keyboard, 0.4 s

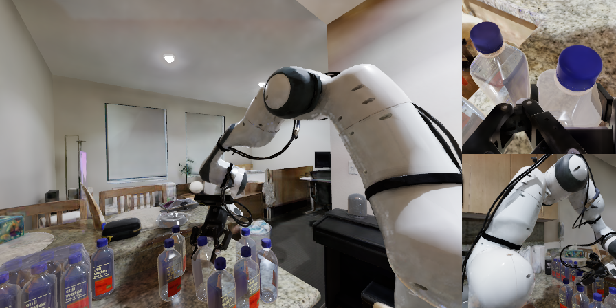R -92 316 552, -25 60 -76, -94 4 33, 58. Camera 455, 0 0 100, 100 3 0

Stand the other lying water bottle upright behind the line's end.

> d1 f13 x40
